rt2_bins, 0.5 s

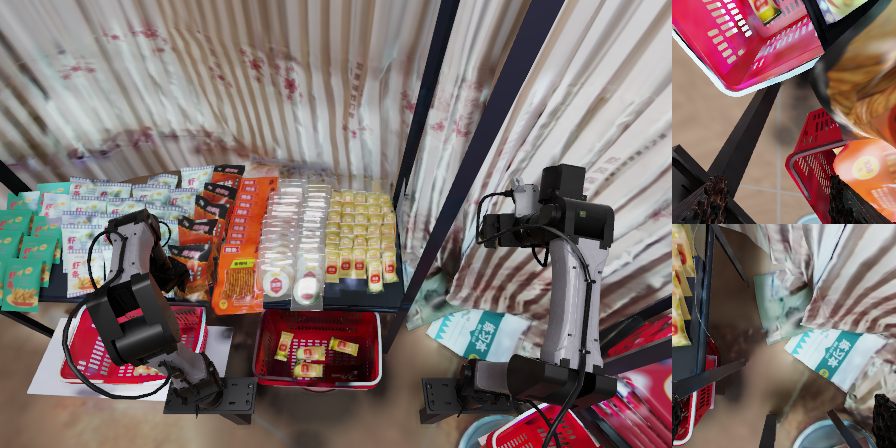R 273 -349 752, 46 1 -89, 1 -100 -1, 94. L 206 416 553, -20 -2 -98, 85 -50 -16, 51. Camera -154 32 1415, 56 -2 -83, 0 -100 2

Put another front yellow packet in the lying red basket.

0 128 128 128 128 128 128 0 157 82 137 127 117 87 115
